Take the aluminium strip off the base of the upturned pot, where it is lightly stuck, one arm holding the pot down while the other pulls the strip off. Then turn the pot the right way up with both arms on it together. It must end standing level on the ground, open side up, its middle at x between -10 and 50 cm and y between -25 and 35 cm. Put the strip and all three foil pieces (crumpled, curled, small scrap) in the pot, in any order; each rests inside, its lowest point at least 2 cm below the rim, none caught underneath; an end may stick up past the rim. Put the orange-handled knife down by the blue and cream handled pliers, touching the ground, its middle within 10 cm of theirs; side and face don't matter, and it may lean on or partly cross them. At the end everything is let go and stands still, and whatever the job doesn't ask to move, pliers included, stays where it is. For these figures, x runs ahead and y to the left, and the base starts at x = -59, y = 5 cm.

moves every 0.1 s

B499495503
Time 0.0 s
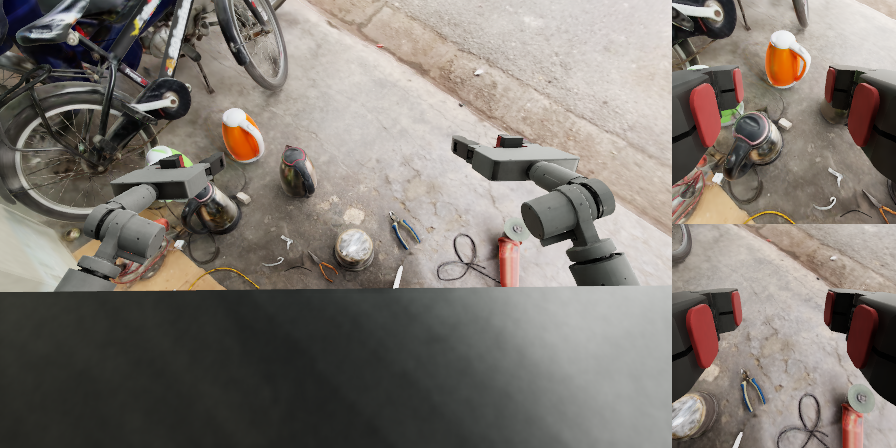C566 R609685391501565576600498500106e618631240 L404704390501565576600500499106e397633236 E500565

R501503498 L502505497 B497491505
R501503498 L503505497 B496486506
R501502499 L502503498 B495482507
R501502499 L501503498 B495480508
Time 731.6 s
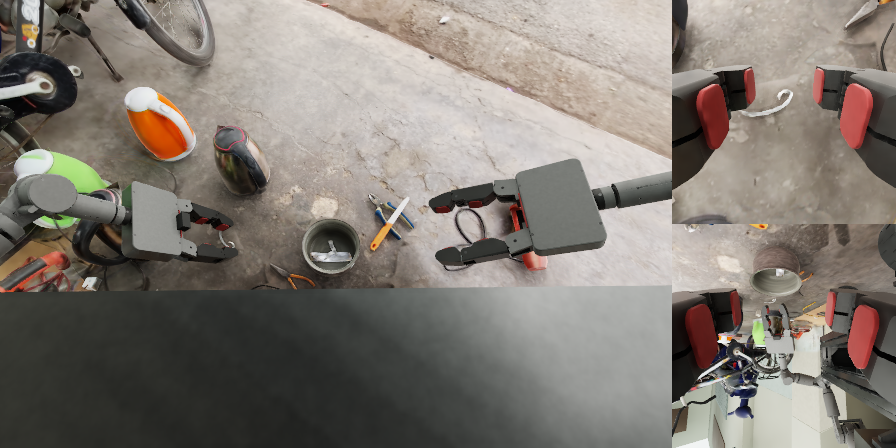C566 R561670318415553500499500400106e668573261 L420721333551585514522503403090e350608253 E500565

L500500500500500500515
hold
L500500500500500500507
L500500500500500500509
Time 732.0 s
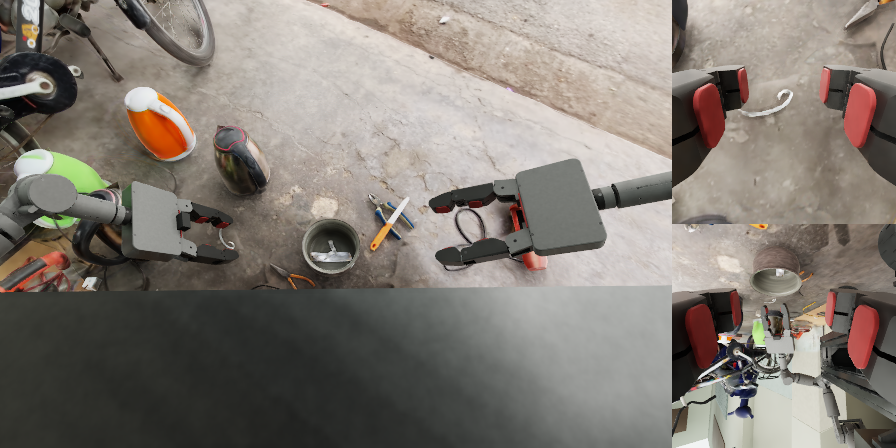C566 R561670318415553500499500400106e668573261 L420721333551585514522503403090e350608253 E500565

hold
L500500500500500500513
hold
hold
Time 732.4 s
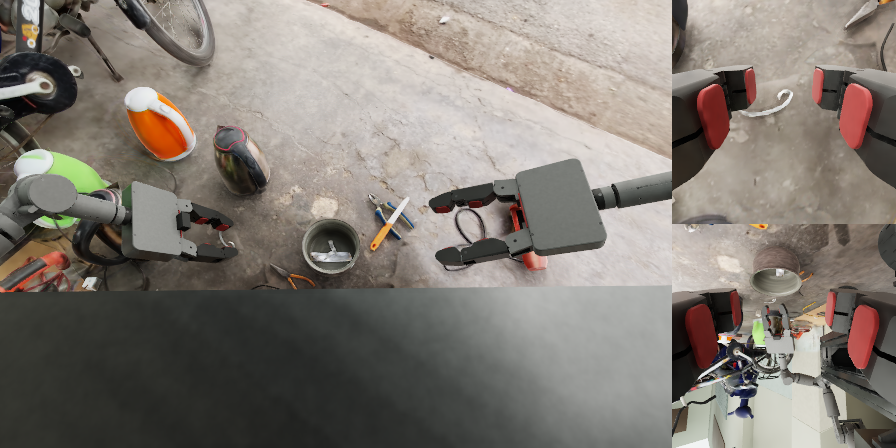C566 R561670318415553500499500400106e668573261 L420721333551585514522503403088e350608253 E500565

L500500500500500500516
hold
L500500500500500500505
L500500500500500500511
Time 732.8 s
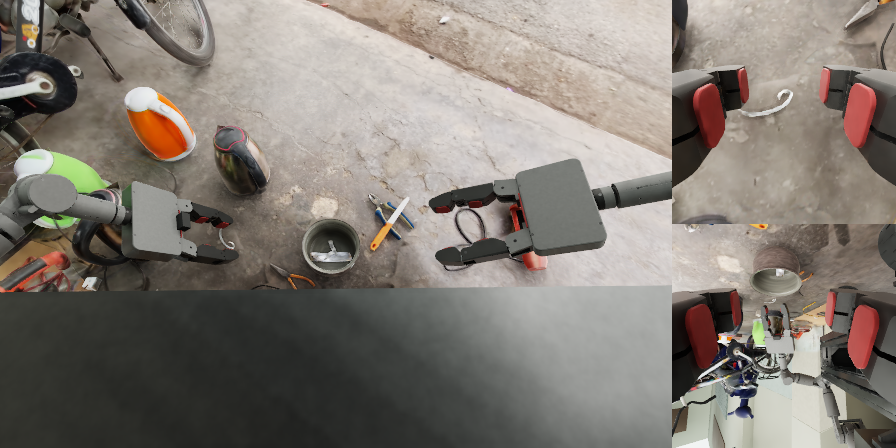C566 R561670318415553500499500400106e668573261 L420721333551585514522503403091e350608253 E500565

hold
L500500500500500500511
hold
hold
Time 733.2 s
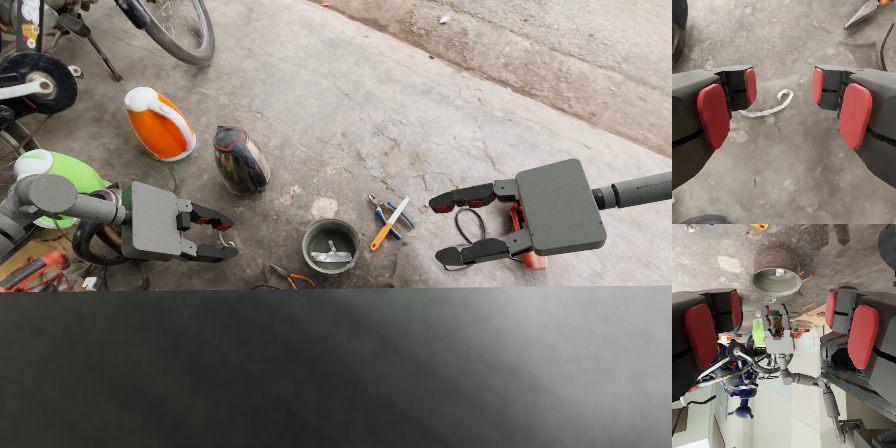C566 R561670318415553500499500400106e668573261 L420721333551585514522503403088e350608253 E500565

L500499500500500500517
hold
hold
L500500500500500500509
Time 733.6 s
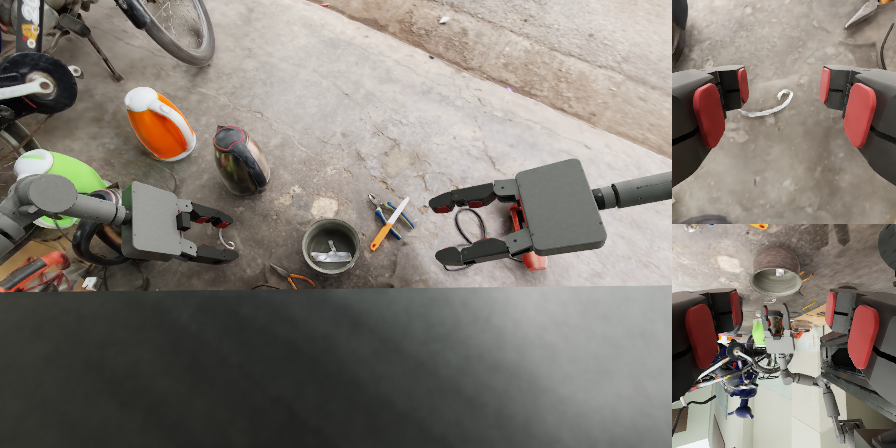C566 R561670318415553500499500400106e668573261 L420721333551585514522503403091e350608253 E500565

hold
L500500500500500500510
hold
hold
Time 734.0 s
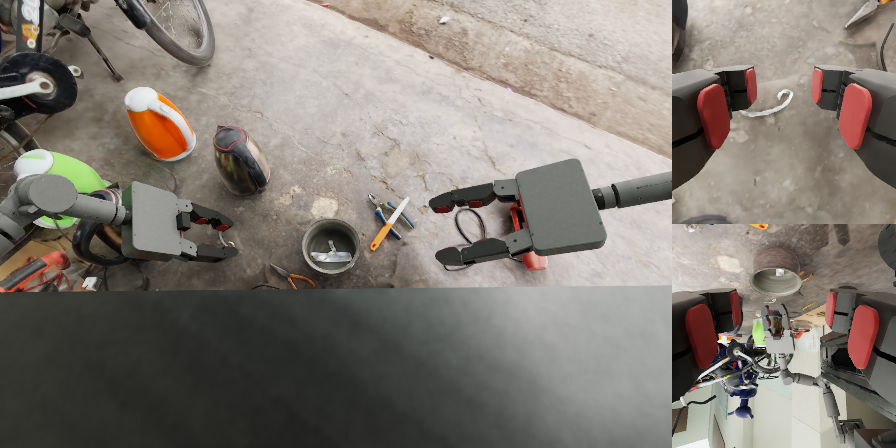C566 R561670318415553500499500400106e668573261 L420721333551585514522503403087e350608253 E500565

L500500500500500500511
hold
hold
L500500500500500500514
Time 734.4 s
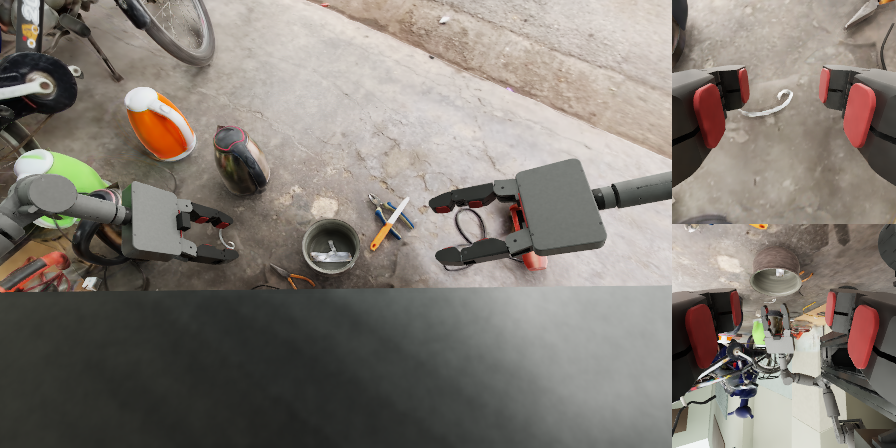C566 R561670318415553500499500400106e668573261 L420721333551585514522503403091e350608253 E500565

hold
L500500500500500500507
L500500500500500500507
hold
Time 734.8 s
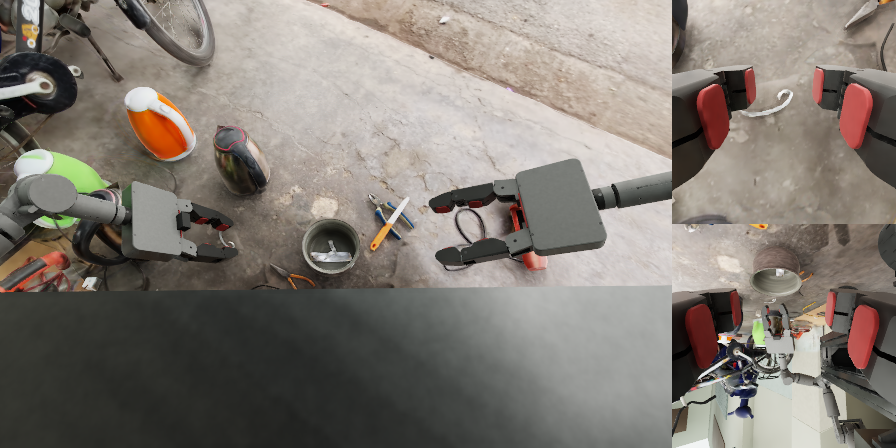C566 R561670318415553500499500400106e668573261 L420721333551585514522503403088e350608253 E500565

L500500500500500500512
hold
hold
L500499500500500500512
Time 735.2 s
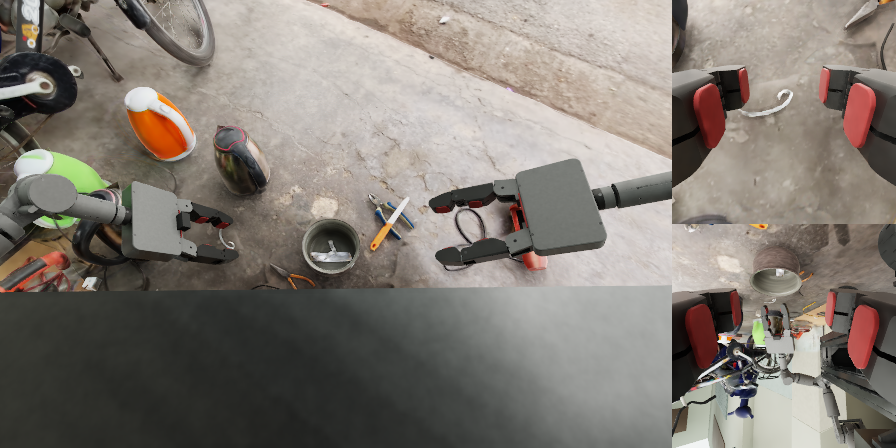C566 R561670318415553500499500400106e668573261 L420721333551585514522503403095e350608253 E500565

hold
hold
L500500500500500500516
hold
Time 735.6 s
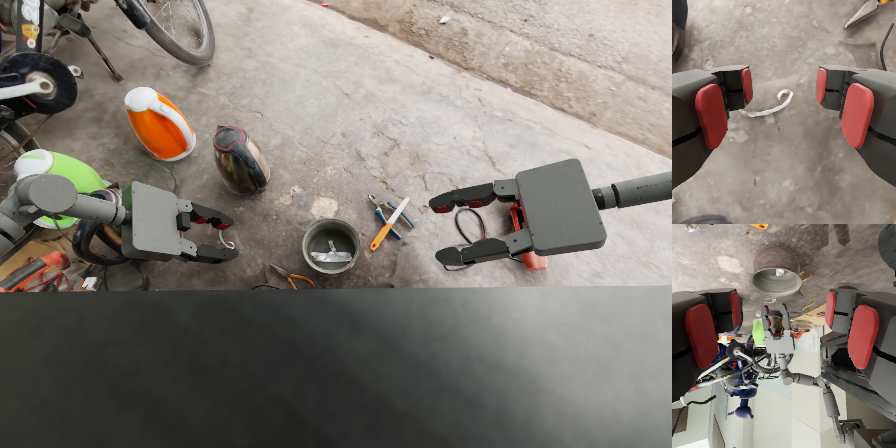C566 R561670318415553500499500400106e668573261 L420721333551585514522503403087e350608253 E500565

L500500500500500500505
L500500500500500500512
hold
L500500500500500500511
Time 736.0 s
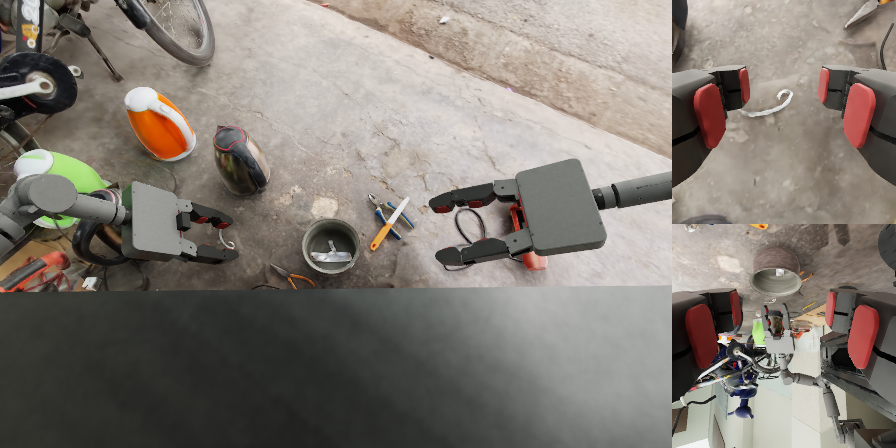C566 R561670318415553500499500400106e668573261 L420721333551585514522503403095e350608253 E500565

hold
hold
L500500500500500500514
hold
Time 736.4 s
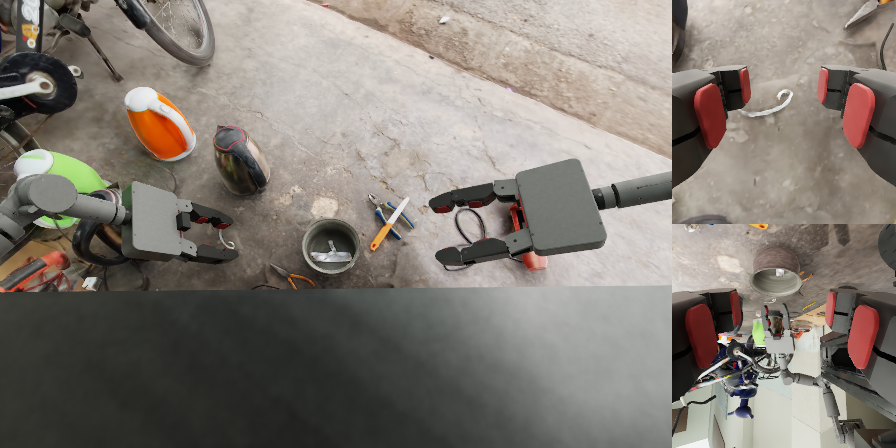C566 R561670318415553500499500400106e668573261 L420721333551585514522503403087e350608253 E500565

hold
L500500500500500500514
hold
L500500500500500500506
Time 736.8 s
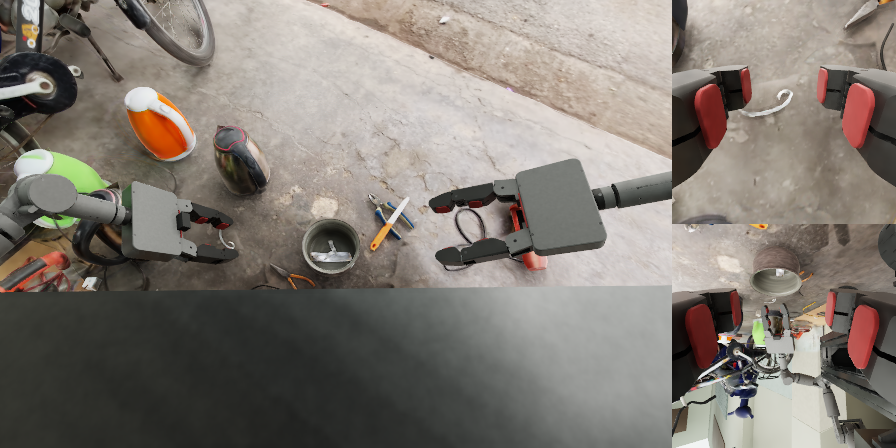C566 R561670318415553500499500400106e668573261 L420721333551585514522503403094e350608253 E500565

L500500500500500500507
hold
L500500500500500500512
hold
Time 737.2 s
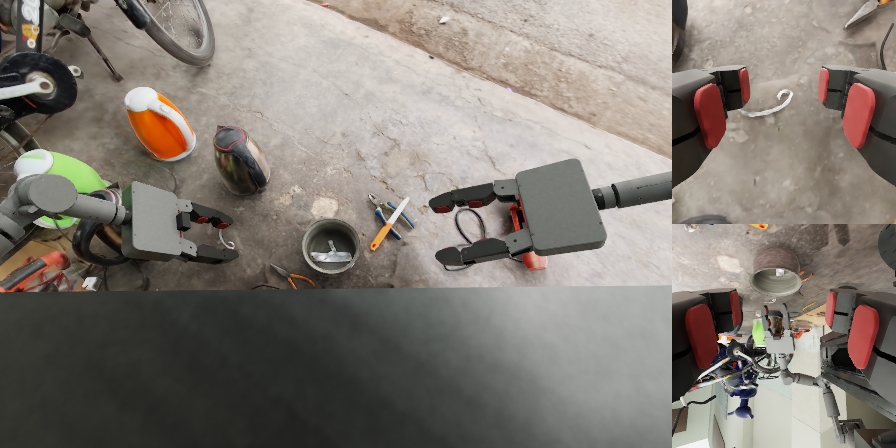C566 R561670318415553500499500400106e668573261 L420721333551585514522503403086e350608253 E500565

hold
L500500500500500500517
hold
L500500500500500500505
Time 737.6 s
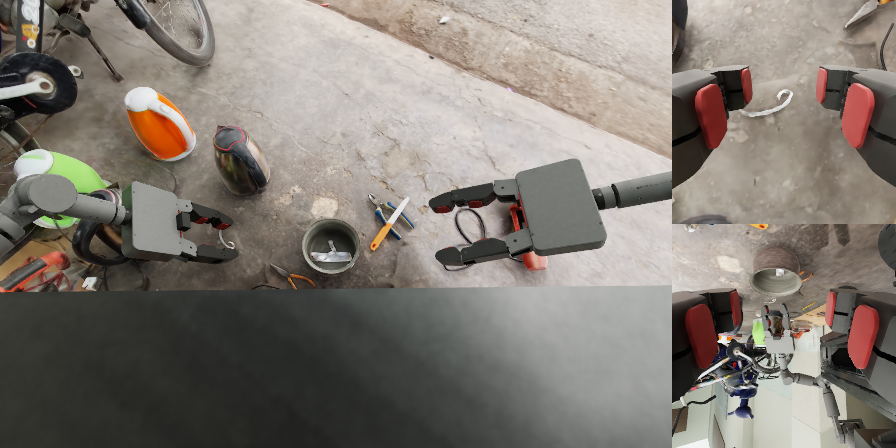C566 R561670318415553500499500400106e668573261 L420721333551585514522503403093e350608253 E500565

L500500500500500500508
hold
L500500500500500500511
hold
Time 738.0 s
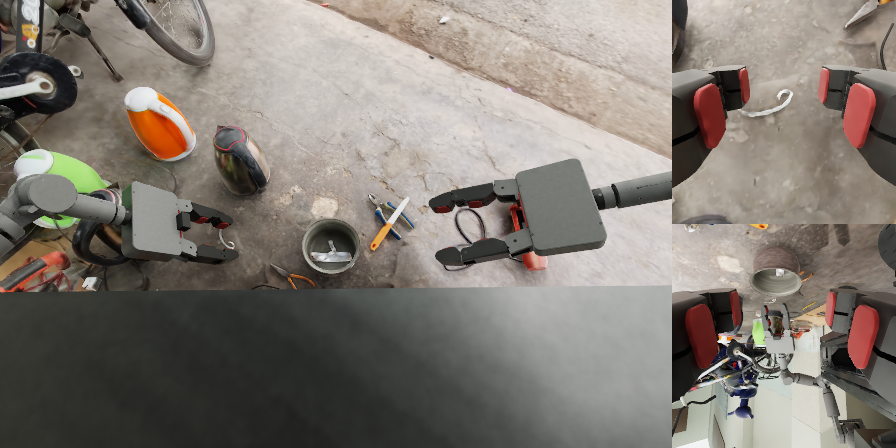C566 R561670318415553500499500400106e668573261 L420721333551585514522503403086e350608253 E500565

hold
L500499500500500500511
hold
L500500500500500500505
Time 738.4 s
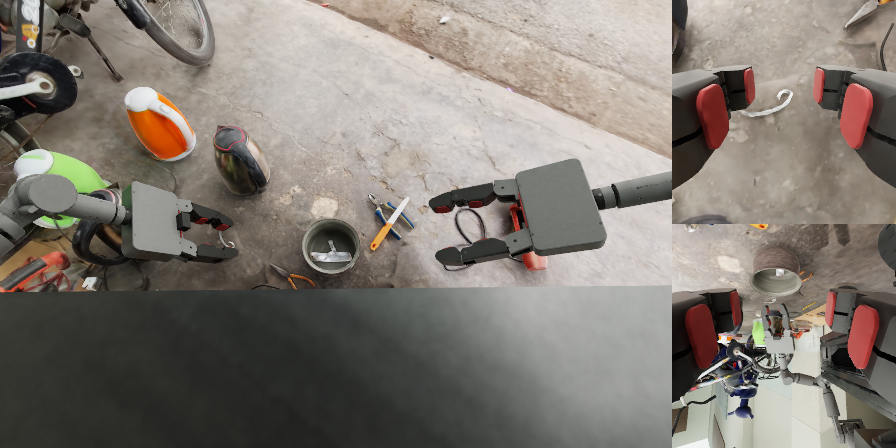C566 R561670318415553500499500400106e668573261 L420721333551585514522503403088e350608253 E500565

L500500500500500500513
hold
L500500500500500500507
L500500500500500500507
